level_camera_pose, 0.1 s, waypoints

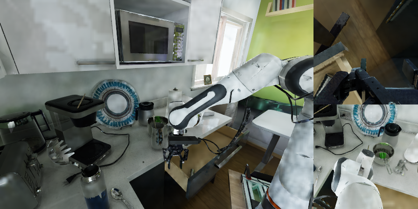R 102 547 505, -2 92 -39, -99 -6 -10, 60. Camera 565, 0 36 93, 100 -1 0
R525637376498592461401494490060

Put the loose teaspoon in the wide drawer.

R517635370505594465403496475060
